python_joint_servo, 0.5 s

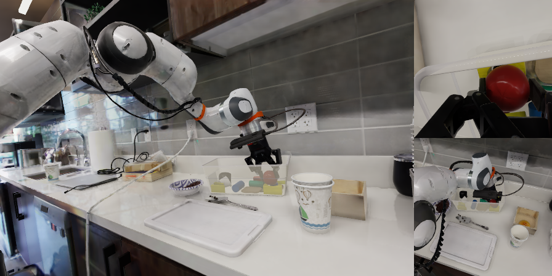R joints -6 47 -10 -75 -9 127 -6, 745 -208 60, 4 -26 -97, 3 97 -26, 54. Camera 11 -502 268, 79 61 -5, 61 -79 -11
arm.servo_j([-0.111, 0.820, -0.174, -1.312, -0.157, 2.223, -0.107])
arm.gripper.move(0.054)

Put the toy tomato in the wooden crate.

arm.servo_j([-0.099, 0.727, -0.171, -1.330, -0.158, 2.152, -0.113])
arm.gripper.move(0.014)
